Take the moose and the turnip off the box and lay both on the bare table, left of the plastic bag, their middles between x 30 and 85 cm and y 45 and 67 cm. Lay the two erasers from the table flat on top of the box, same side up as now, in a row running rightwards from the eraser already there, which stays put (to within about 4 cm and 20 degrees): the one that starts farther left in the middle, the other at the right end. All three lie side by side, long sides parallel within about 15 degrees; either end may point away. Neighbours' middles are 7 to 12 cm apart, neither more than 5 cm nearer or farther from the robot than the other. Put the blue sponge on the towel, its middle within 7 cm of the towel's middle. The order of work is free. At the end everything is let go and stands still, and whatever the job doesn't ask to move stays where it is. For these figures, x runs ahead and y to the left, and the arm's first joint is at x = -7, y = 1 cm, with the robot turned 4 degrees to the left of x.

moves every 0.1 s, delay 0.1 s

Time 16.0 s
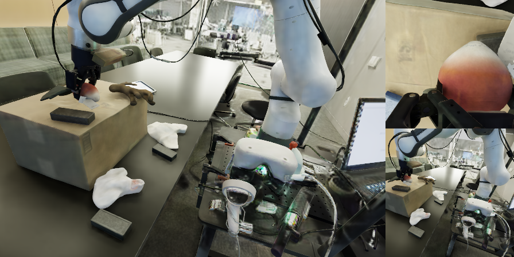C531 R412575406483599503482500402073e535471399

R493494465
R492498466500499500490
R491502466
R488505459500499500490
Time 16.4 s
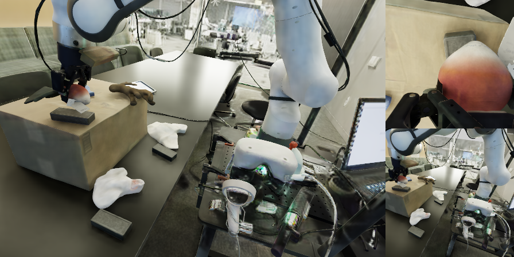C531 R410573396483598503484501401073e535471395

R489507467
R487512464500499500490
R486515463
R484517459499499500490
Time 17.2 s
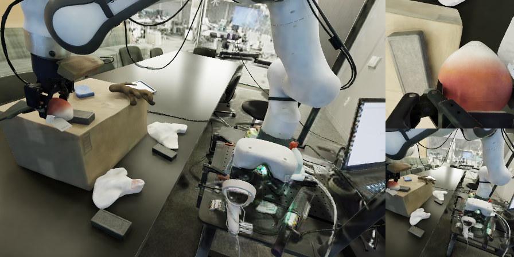C531 R406578374483598503487501401073e531477388

R487522469
R488527471
R488532473499499501490
R488538471499498501490
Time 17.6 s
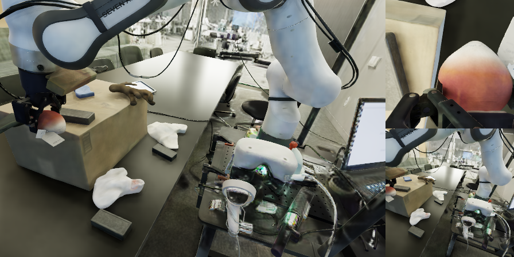C531 R405584366484599503488501401073e528481385

R488531476
R488535477
R488538477
R489543476499499502490
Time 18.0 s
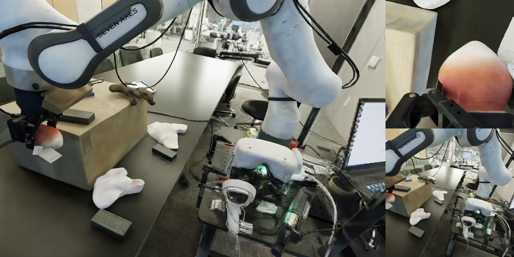C531 R405593359485599503490501400073e524486382

R489535480
R490538481
R490541482499499503490
R491546481499499503490
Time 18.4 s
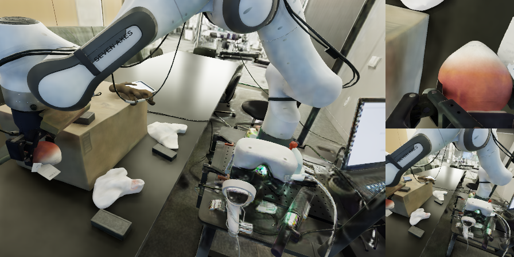C531 R405604354485599503492501400073e521493379

R491537484499499503490
R492540484499499503490
R492542484498499503490
R493546484498499502490
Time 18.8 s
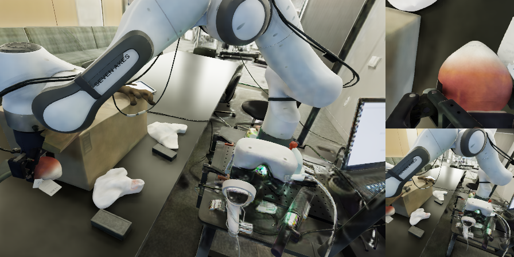C531 R405615350485599503494502400073e518499377

R493538487
R492540487
R492542487498499503490
R492548485498499503490
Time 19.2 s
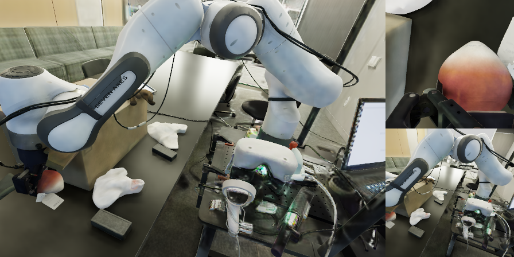C531 R406625348485599502495502400073e516505376

R493539487498499503490
R493542488498500503490
R492542489498500503490
R492541490498500503490
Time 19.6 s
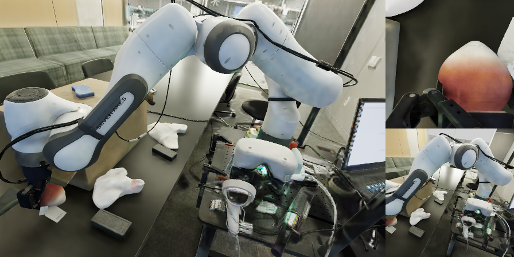C531 R406637345485599502497502400073e514514374

R492537491498500503490
R492534492498500503490
R492529493498500503490
R492524494498500502490
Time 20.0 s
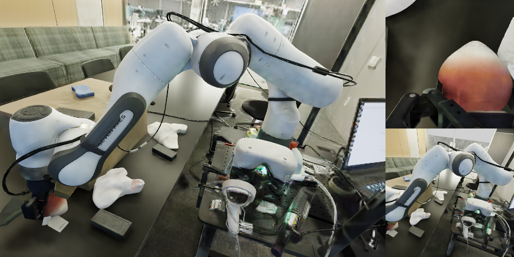C531 R406646344485599502498502400073e513520373

R492521495498501502490
R492516495498501502490
R493515496
R494515496
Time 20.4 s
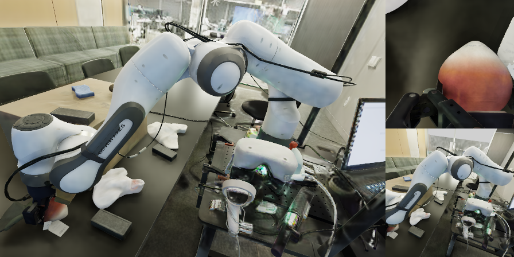C531 R406650344485599502498502400073e512525373

R495515497
R495516497
R495514497
R495511497
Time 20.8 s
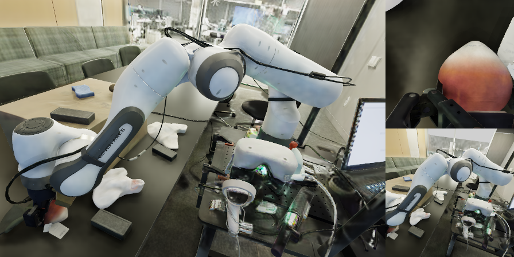C531 R405653343484599502498502400073e512527373

R495509498
R496507498
R496506498
R496506498498501502515
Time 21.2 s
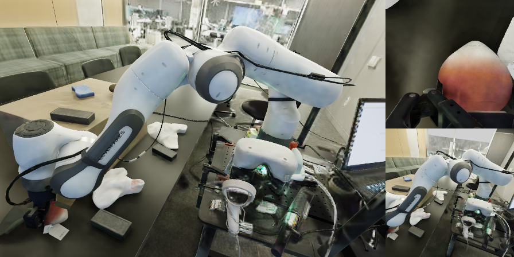C531 R405654343484599502498502400073e512529373

R496505498498501502515
R497505499498501501515
R498503499499500501510
hold
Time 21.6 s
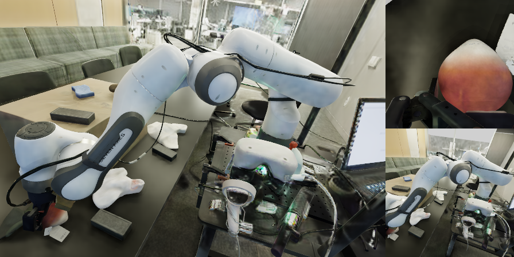C531 R404655343483599501497501400088e512530373

hold
hold
hold
hold
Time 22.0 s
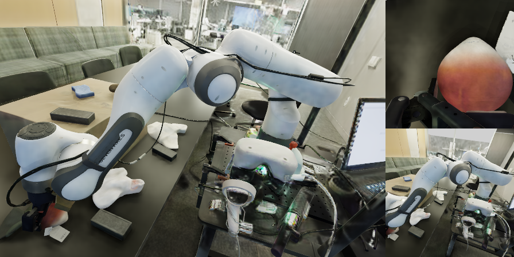C531 R404655343482598501497500400088e512530373

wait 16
R504485501
R506471501
R520454500500504498500
R534441500499507496500
R548448499499509494500
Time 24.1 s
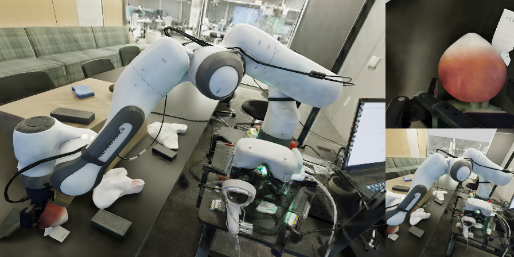C531 R404649343482598500497500400088e513525373

R559459498499511493500
R565472499499513493500
R554483500499511494500
R552490501499512495500
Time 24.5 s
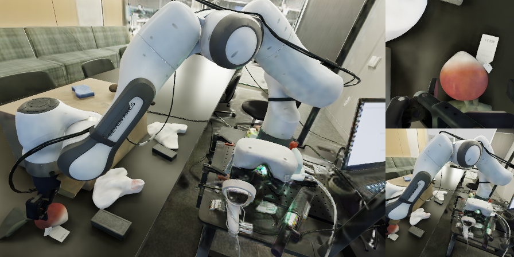C531 R418638341488599501489500401088e517506372

R551494502499512495500
R554496502499514495500
R543495502499512497500
R543497501499512497500
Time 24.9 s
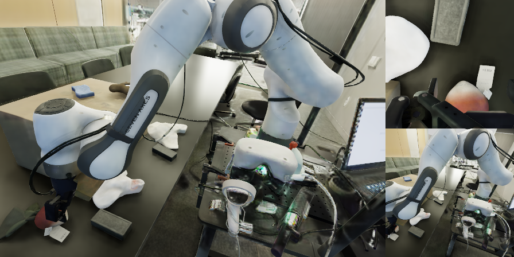C531 R430638341493600501482500402088e520499371

R541499501499512497500
R540501501499512497500
R536501501499511497500
R526499501499509498500
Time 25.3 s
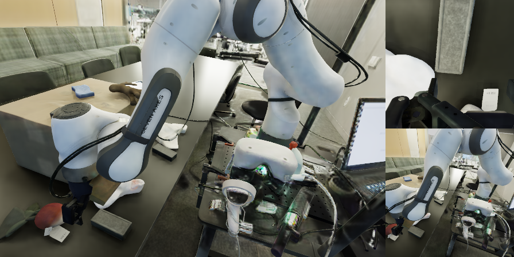C531 R442639340497600501475501403088e523494370

R520500501499508499500
R515501501499507500500
R513503500499507500500
R511503500499506500500
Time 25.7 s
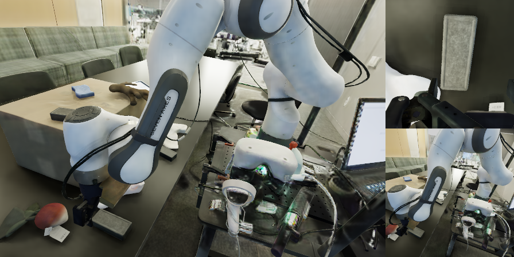C531 R449641341500600501471501404088e524492370

R509503499499506500500
R508502498499506500500
R508502498499506500500
R507502497499506500500
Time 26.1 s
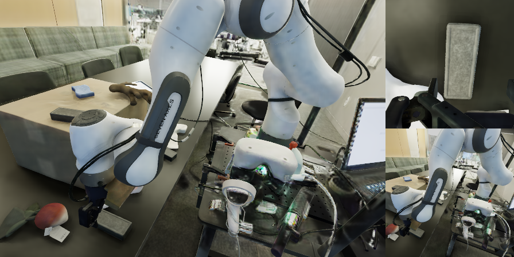C531 R451643341500600501469501405088e525492369

R505500497499506500500
R502499497499505501500
R500498497499505501500
R500498497499505501500
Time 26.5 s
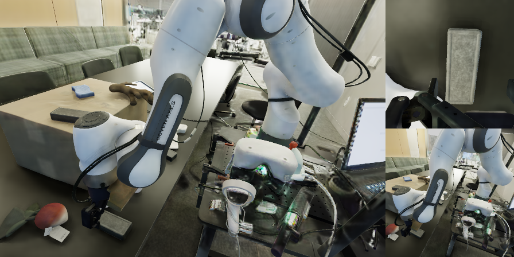C531 R453644341501600501468501405088e525492369

R500497497499505501500
R499497497499504501500
R499497498500503500500
R499498500
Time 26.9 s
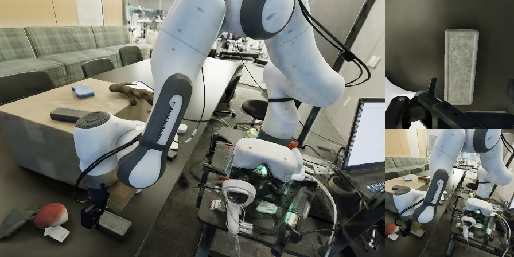C531 R453644340500600500466500406088e525492369

R500498501
hold
hold
hold
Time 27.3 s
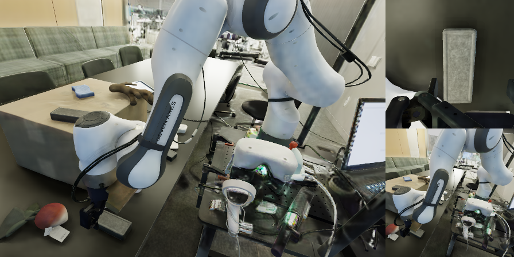C531 R452643340500600500465500406088e525492368

hold
hold
hold
hold
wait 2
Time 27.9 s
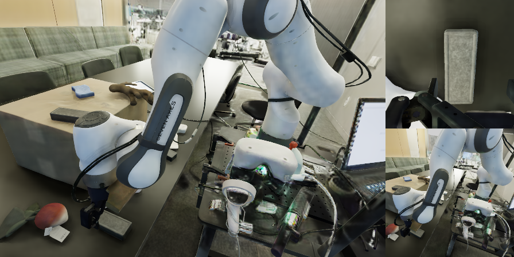C531 R453643340500600500465501406088e525492368

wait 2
R499511503
R499522506
R499531507
R499539507
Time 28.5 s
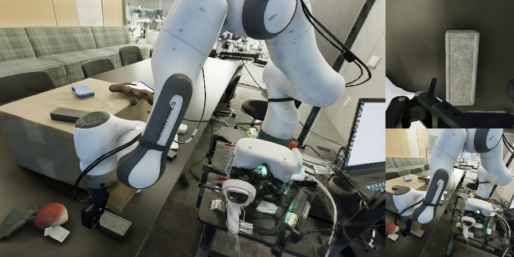C531 R454644341501600501465501407088e525493368

R496538504
R492535501498499502500
R491531499498499503500
R490528497498499503500
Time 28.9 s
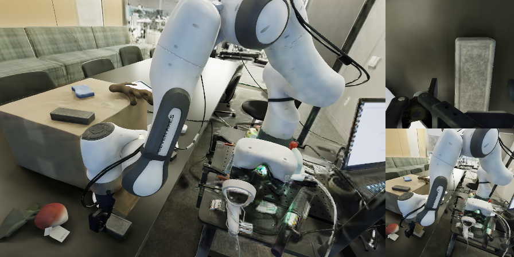C531 R456653343502600502464503407088e523497367

R490522497498499502500
R490517496498499502500
R489512495497499502500
R489510496497499502500
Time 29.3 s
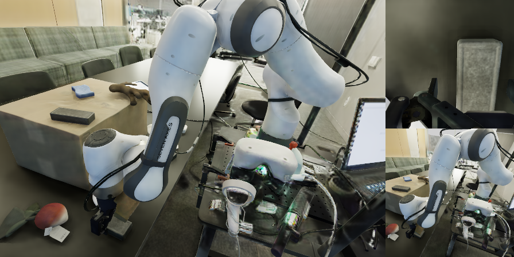C531 R456656343502600502464503407088e522500367

R490509496497499502460
R490509496497499502460
R492509496498499502460
R495508497498499501460
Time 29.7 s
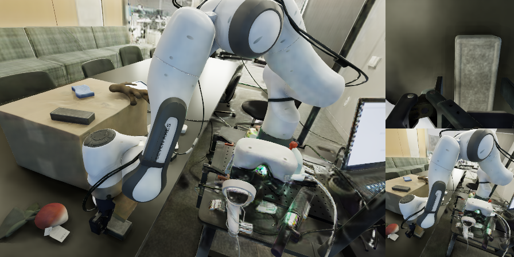C531 R454657343501600501465501406067e521501367

R498505497499500501460
R499501498500500500460
R500499499500500500460
R501499499500500500460
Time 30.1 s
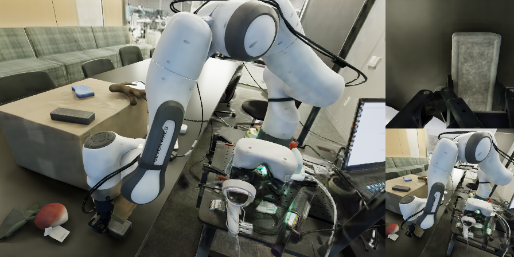C531 R453659342500600500465500406051e520503367

R501500500500500500460
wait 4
R501491500
R501482500
R501468501
R501454502500499500490
R504450505501498499490
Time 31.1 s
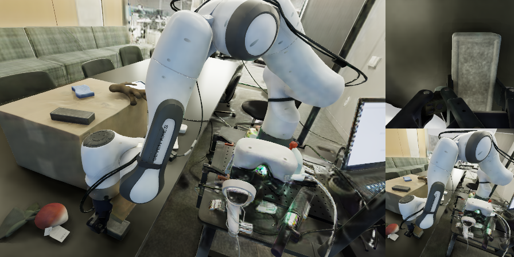C531 R452656342499600499465499406051e521501367

R509450508501498498490
R511462510502498497490
R513475511502499497490
R512485511502499498490
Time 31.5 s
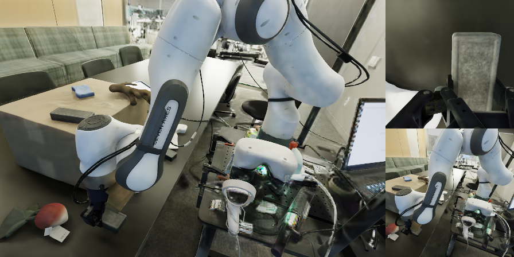C531 R451645341498600498467498406051e524494369

R511490511502500498490
R510492510
R508491509
R507491508
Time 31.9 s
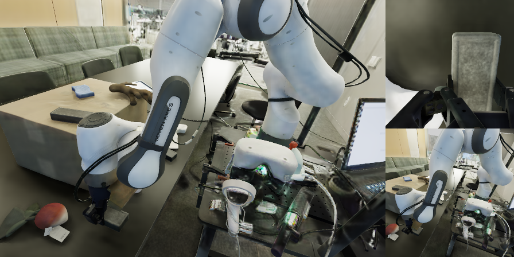C531 R452645342499600499467499406051e524493369

R505492505
R503494503
R502497501
hold
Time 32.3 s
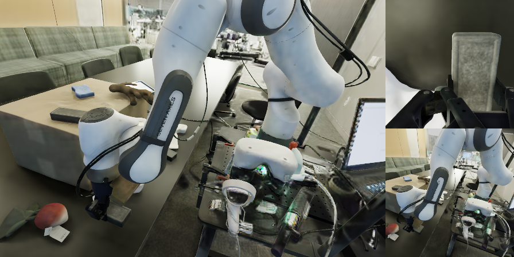C531 R454642343500600499467500406051e525490370

R500502499
R499503499
R498503499
R498503500
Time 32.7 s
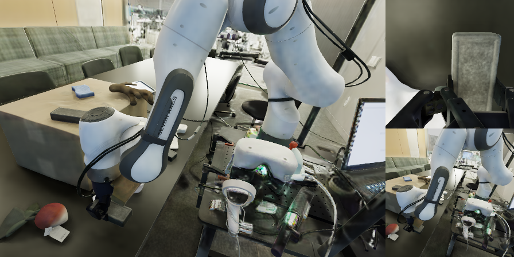C531 R454642343500600500467500406051e526490370

R497503500
R497503500
R498503500
R498503499
R498503499
R497502499
R497501499
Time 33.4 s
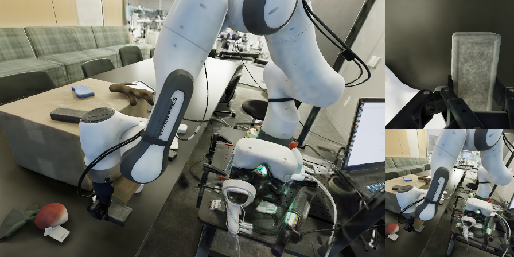C531 R454643344501600500467500405051e526490370

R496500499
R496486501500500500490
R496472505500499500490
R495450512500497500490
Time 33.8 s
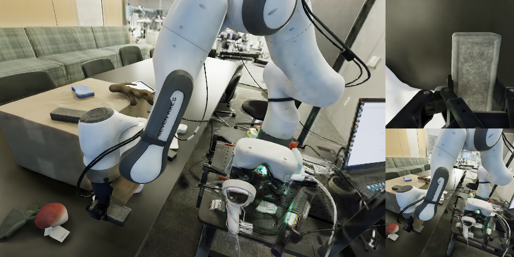C531 R453642344500600500468500405051e527489370

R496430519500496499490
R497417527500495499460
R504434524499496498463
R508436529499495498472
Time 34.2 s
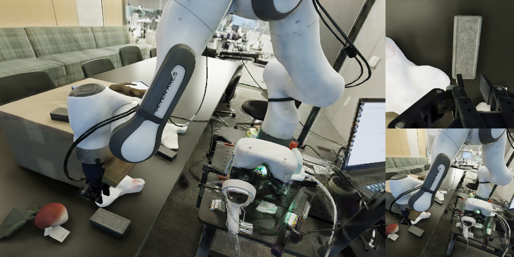C531 R447624348498600501470500405022e530482374

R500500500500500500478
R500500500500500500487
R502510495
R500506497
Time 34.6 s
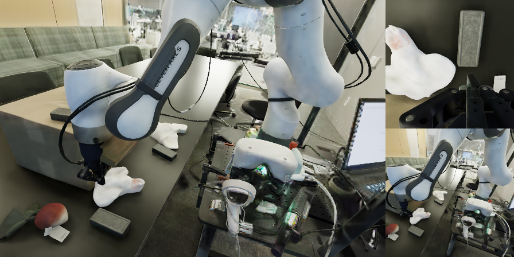C531 R447619350499600501471501404000e533477377

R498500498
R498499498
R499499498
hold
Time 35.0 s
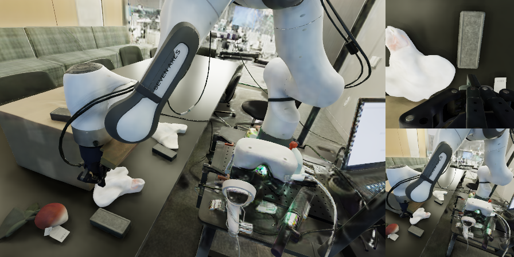C531 R446619350499600501471501404000e533478376

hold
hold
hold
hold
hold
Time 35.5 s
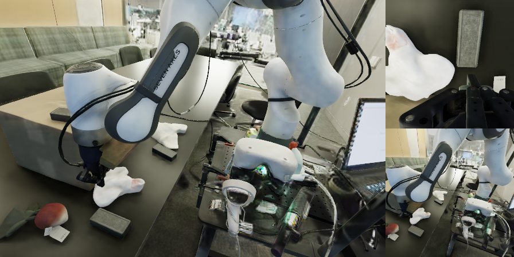C531 R446619350498600501470500404000e533478376

R506513495500500500540
R510526491500501499540
R513539488500502499540
R514544488500502499540
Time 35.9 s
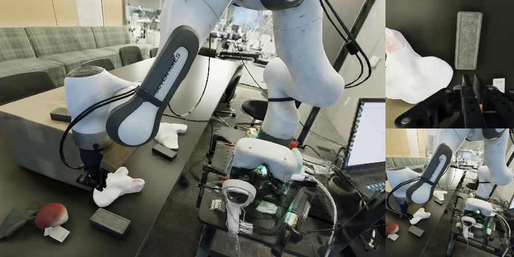C531 R447622348499600501470500405016e532479375

R512542489499502499540
R509535491499502499540
R505524494499502499540
R502517495499502500540
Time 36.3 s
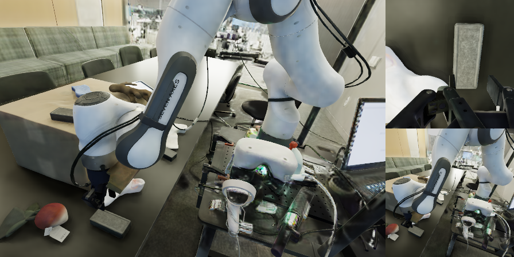C531 R452635345500600501469501405050e528485372

R500514494499501500534
R499512494499501500525
R499512494499501499517
R499512494499502499508
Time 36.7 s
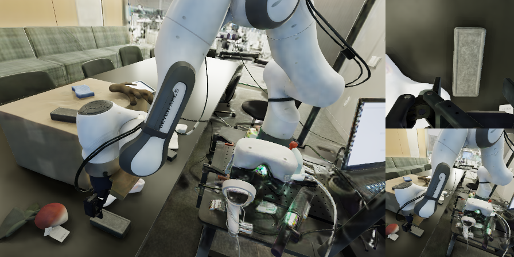C531 R453639345500600501469501405084e527488371

R499512494
R499512494
R499511495
R499508495
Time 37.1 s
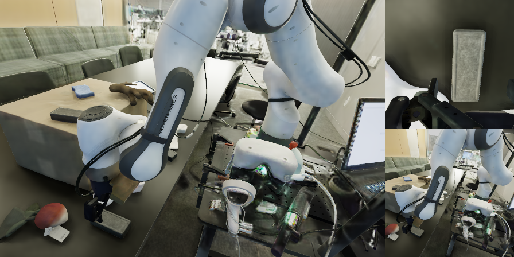C531 R453642344500600501468501405088e526490370

R498505496
R498502496
R497501497
R498501497
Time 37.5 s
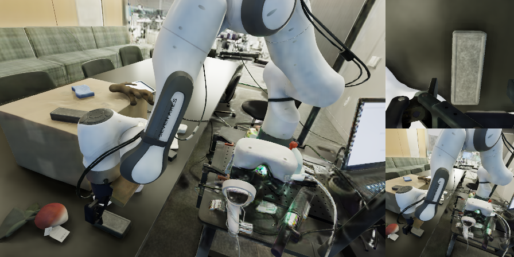C531 R453643343500600501468501405088e525491370

R498501498
R499502498
R500501500
hold
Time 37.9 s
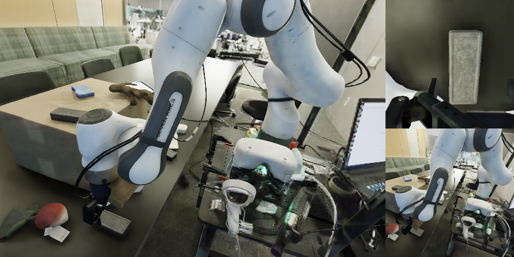C531 R453643343500600500466500406088e525491369

hold
hold
hold
hold
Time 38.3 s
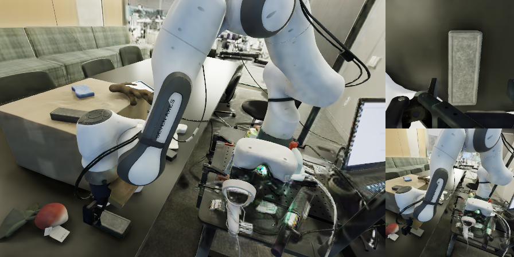C531 R453643342500600500467500406088e525492369

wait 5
R499510500
R498521500
R498530500
R497537500
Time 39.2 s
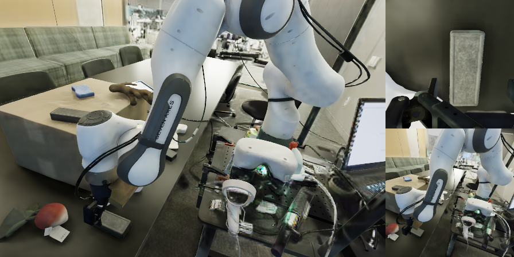C531 R453645343501600500467500406088e524493369

R496535499
R495531499
R495525499
R496522498
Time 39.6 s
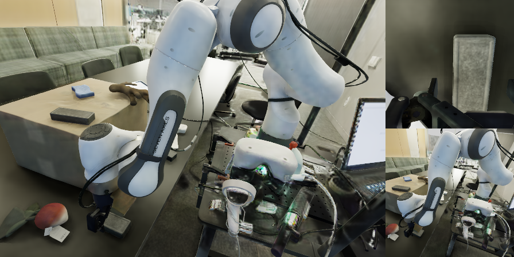C531 R454655344502600501467502406088e522500368

R496515498
R496510498
R495505497
R495503497
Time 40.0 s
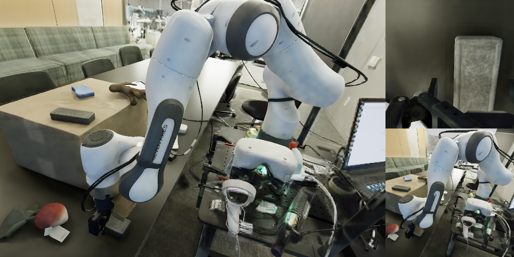C531 R454658344502600501467502406088e520502367

R495502497498500502460
R497503498498500501460
R499503499499500501460
R500502499499501500460
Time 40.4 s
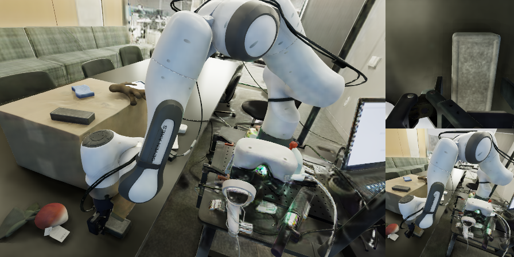C531 R453658344500600501467501405067e520503367

R500501499499501500460
R501500498499500500460
R501499499500500500460
R501500500500500500460
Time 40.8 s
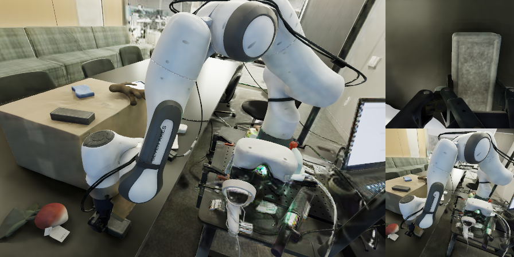C531 R453659343500600500467500406051e520503368

R501500500500500500460
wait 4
R501491500
R501482501
R501468502
R501455504500499500490
R504451507501498499490
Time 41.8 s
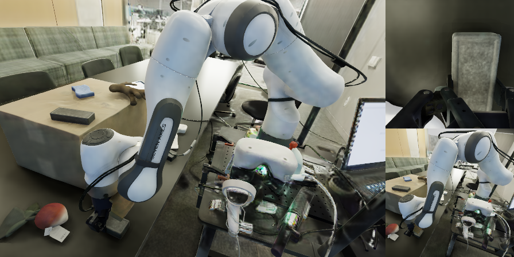C531 R451655342498600499467498406051e521501368

R508451510501498498490
R511464512502498497490
R512476512502499497490
R512486511502499497490
